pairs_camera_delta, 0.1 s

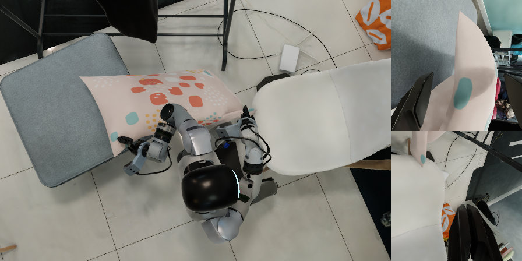R 177 -56 1175, 4 -44 90, -36 -85 -40, 0. L -277 52 1267, -85 -21 49, -34 -49 -80, 77. Camera 1878, 0 -16 -99

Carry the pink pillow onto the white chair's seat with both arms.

R: position x=+0 y=+0 z=+0 grip=+1 | L: position x=+4 y=-11 z=-4 rotation rx=-1.9 ry=+2.1 rz=+0.7 grip=+1
